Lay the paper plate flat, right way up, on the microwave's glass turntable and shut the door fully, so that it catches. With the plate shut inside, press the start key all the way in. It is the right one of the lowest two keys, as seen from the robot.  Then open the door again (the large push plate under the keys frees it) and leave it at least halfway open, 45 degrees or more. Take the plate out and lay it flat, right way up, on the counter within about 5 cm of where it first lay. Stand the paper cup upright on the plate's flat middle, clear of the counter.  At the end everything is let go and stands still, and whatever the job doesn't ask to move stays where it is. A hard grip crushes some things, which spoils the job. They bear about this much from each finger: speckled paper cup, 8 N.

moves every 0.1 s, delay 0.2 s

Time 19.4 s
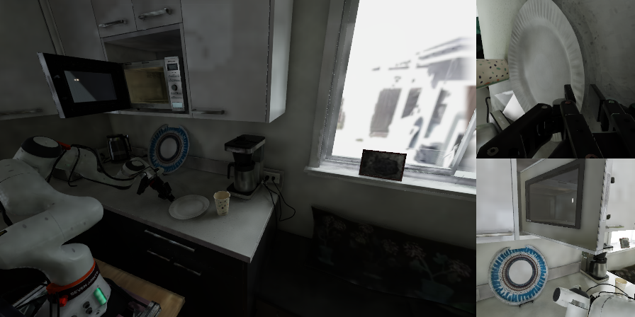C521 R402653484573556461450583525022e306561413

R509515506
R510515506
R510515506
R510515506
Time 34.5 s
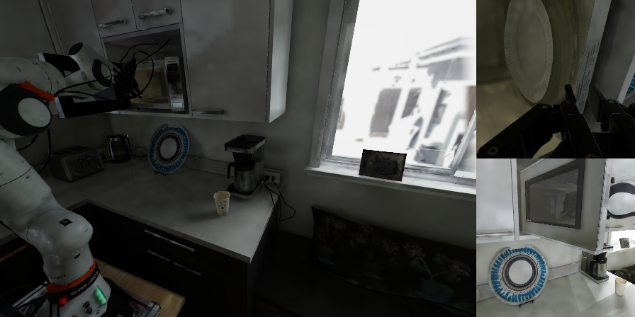C521 R361507529521553582489585448021e353512365

R505489474506501500500
R505489478506501501500
R506490481506500501500
R505489482506500501500
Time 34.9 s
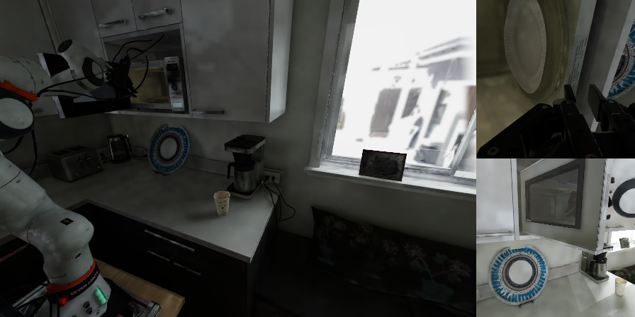C521 R358505522521552583490585449021e351512357

R505488482506500501500
R505488482506501501500
R505488482506501501500
R505488482506500501500
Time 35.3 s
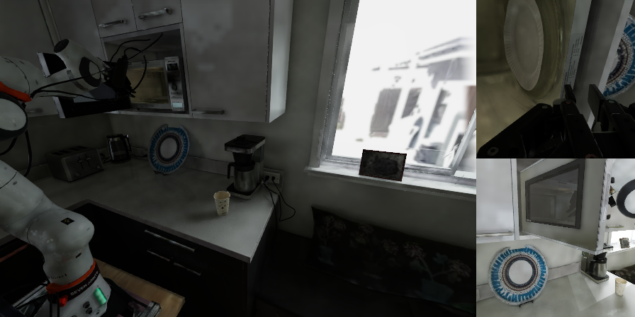C521 R357505519520551583490586450021e350513354

R506488485506500501500
R507489488505501501500
R508490490505501501500
R508490492505501501500
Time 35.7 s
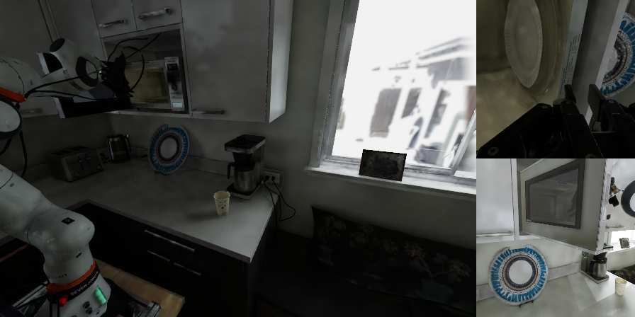C521 R356504516520551584490586450021e350513351

R508490492505501501500
R508490492505501501500
R507491492504501501500
R505495494
